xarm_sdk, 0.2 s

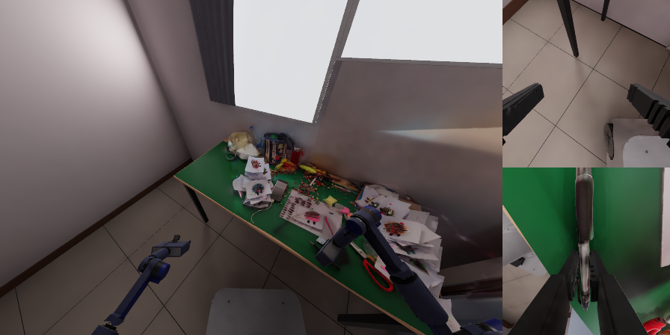R 370 -308 24, -1 0 -100, 63 -78 -1, 10. L 463 437 -138, 56 1 -83, 1 -100 0, 82. Base. Camera 176 0 746, 72 3 -69, 2 -100 -2
right.set_servo_cartesian([370.2, -308.1, 23.9, -179.6, 0.3, 38.7])
right.set_gripper_position(99)
left.set_servo_cartesian([462.8, 437.0, -138.3, 179.8, -34.3, 0.9])
left.set_gripper_position(850)
base.move(0.0, 0.0, 0.0)

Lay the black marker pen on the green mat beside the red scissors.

right.set_servo_cartesian([372.2, -307.7, 23.4, -179.7, 0.1, 38.8])
right.set_gripper_position(45)
left.set_servo_cartesian([463.0, 436.8, -138.3, 179.8, -34.4, 0.8])
